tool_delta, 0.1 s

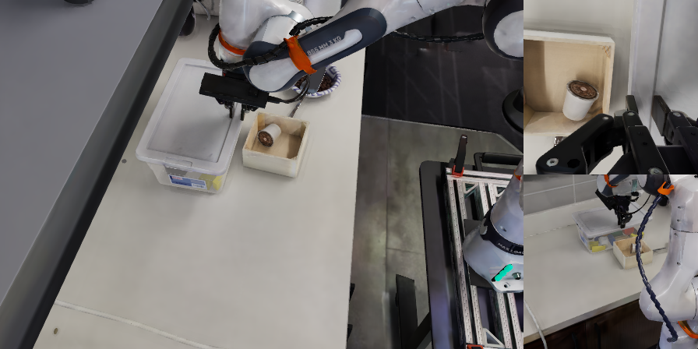R -56 841 796, -7 100 5, -98 -8 20, 20. Camera 972, 0 80 59, 100 0 0

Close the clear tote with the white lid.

R501501500503503499514
